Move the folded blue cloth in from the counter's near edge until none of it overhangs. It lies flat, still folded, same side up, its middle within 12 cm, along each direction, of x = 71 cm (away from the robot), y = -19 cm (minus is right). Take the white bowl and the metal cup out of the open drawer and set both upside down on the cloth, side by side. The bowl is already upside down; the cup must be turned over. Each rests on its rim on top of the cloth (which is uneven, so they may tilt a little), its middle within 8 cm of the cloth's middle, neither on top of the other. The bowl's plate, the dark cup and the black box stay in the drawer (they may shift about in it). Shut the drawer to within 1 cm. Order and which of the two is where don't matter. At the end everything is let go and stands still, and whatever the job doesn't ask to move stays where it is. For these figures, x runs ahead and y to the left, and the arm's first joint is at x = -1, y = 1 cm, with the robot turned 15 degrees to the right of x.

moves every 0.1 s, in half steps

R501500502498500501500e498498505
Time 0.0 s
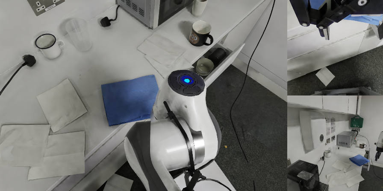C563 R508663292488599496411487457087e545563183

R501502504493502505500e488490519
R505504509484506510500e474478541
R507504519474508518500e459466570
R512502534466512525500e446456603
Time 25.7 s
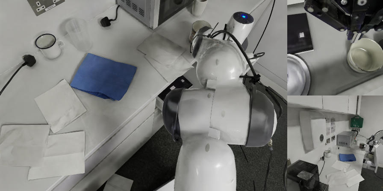C563 R590700390506600507409509459000e534594286

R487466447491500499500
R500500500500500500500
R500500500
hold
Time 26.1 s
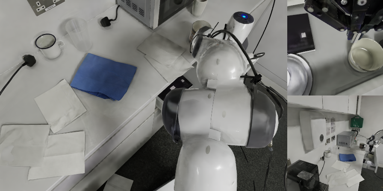C563 R589701389506600507409508459000e533593285

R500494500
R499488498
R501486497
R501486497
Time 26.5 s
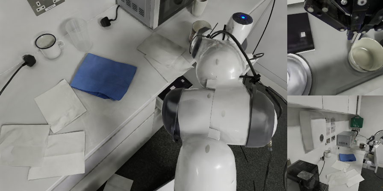C563 R589701390506600507409509458000e534594286

R510514498498500501533
R518544498496500499533
R525570498491500499530
R524584502493500498527
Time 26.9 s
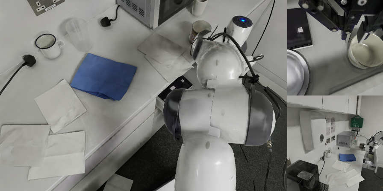C563 R591707389506600505409508459024e535597287

R519586506496500499519
R514580510497500499510
R510572511
R507556512
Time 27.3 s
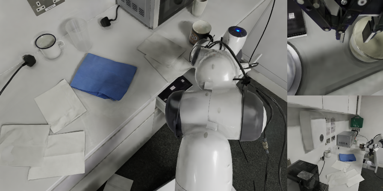C563 R593720389507600503409507459039e537605291

R506546511
R503524509500500500460
R503510508501500502460
R501498508503500501464
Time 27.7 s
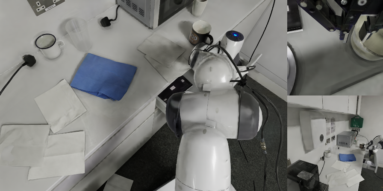C563 R594725389507600502409507459022e538609292

R500494506503500501473
R499494503500498500482
R498496501500498500491
R497498497498498501495
